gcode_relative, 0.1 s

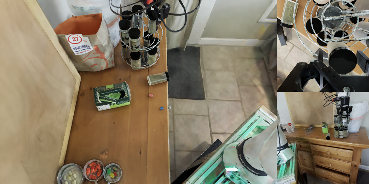R 601 -49 217, -1 0 -100, 100 -9 -1, 62. Camera 163 399 794, 35 -30 -89, -65 -76 0

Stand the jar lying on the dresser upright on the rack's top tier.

G91 G1 X0.2 Y0.3 Z0.1 A0.0 B0.0 C0.0 S62.0
